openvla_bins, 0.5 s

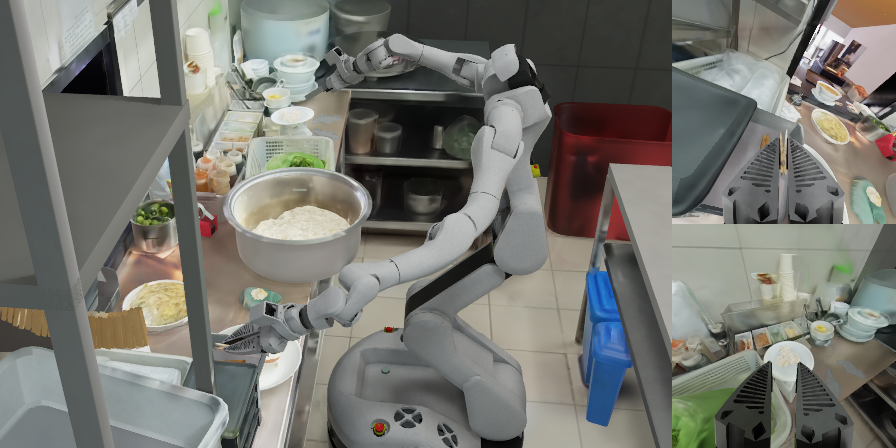R -83 -462 2979, -66 28 70, 55 -45 70, 44. L -258 294 2023, -80 34 50, 1 -82 57, 11. Base. Camera 1491, 0 -84 -54

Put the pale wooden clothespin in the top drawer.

128 128 128 128 128 128 94 126 133 132 128 128 128 15 128 128 128
